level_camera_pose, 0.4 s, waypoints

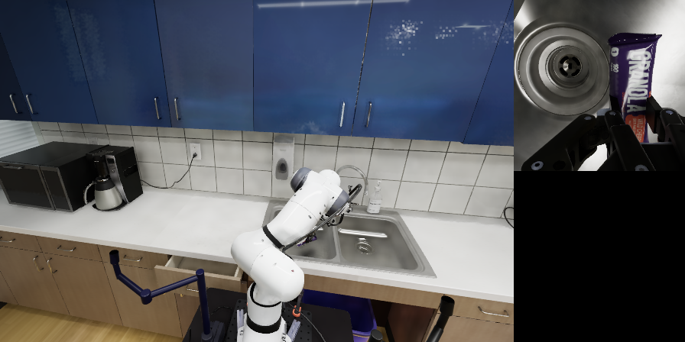R 286 952 1177, 1 100 2, 42 2 -91, 29. Camera 1069, 0 40 92, 100 0 0
R571738544501600502542502409029

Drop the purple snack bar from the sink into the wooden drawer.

R571711542500600500542500409000
